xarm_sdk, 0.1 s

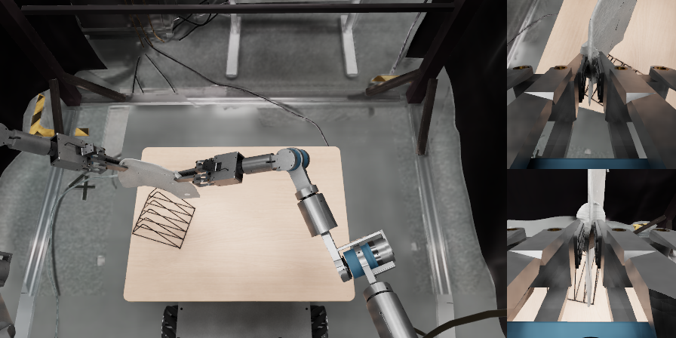R 554 179 324, 9 86 -50, 100 -10 0, 9. L 591 362 325, 15 -56 -81, -96 -26 0, 9. Camera 71 -50 1419, 42 1 -91, 0 -100 -1
right.set_servo_cartesian([554.0, 179.4, 323.9, 179.5, -60.2, 84.8])
right.set_gripper_position(82)
left.set_servo_cartesian([591.0, 362.1, 325.2, 179.9, -35.8, -74.7])
left.set_gripper_position(81)

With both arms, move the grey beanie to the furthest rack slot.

right.set_servo_cartesian([553.7, 179.3, 309.9, 180.9, -60.3, 83.7])
right.set_gripper_position(34)
left.set_servo_cartesian([590.8, 362.1, 311.2, 179.9, -35.8, -74.7])
left.set_gripper_position(26)
